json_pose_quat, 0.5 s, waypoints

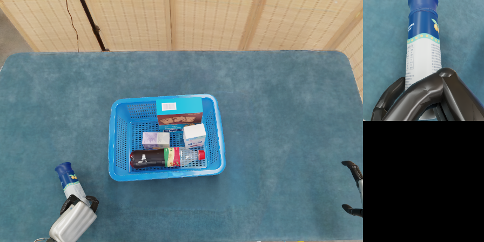R 319 -436 187, 38 44 -82, 89 9 46, 102, tips -42 69 132, -47 155 128, -45 78 79, -57 79 65, -69 78 49. L 273 291 59, 42 25 -87, 54 -84 1, 47, tips 16 88 122, 34 129 137, 36 77 86, 48 79 70, 62 79 57. Camera 214 -17 842, 39 1 -92, 2 -100 0
{"right": {"position": [0.319, -0.436, 0.187], "rotation": [0.008, 0.604, 0.737, 0.302], "gripper": 0.102, "thumb": [-0.042, 0.069, 0.132], "index": [-0.047, 0.155, 0.128], "middle": [-0.045, 0.078, 0.079], "ring": [-0.057, 0.079, 0.065], "little": [-0.069, 0.078, 0.049]}, "left": {"position": [0.273, 0.291, 0.059], "rotation": [0.065, -0.928, -0.276, -0.243], "gripper": 0.047, "thumb": [0.016, 0.088, 0.122], "index": [0.034, 0.129, 0.137], "middle": [0.036, 0.077, 0.086], "ring": [0.048, 0.079, 0.070], "little": [0.062, 0.079, 0.057]}}

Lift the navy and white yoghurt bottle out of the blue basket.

{"left": {"position": [0.268, 0.291, 0.038], "rotation": [0.072, -0.928, -0.270, -0.245], "gripper": 0.000, "thumb": [0.016, 0.087, 0.123]}}
